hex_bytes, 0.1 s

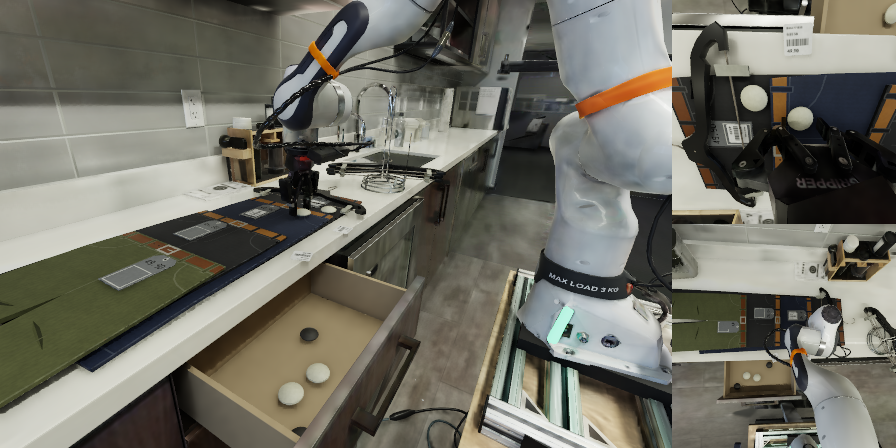R -86 292 822, -1 100 0, -51 0 -86, 57. Camera 523, 1 37 93, 100 -3 0

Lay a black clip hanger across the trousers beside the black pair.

8027C775280080080059E
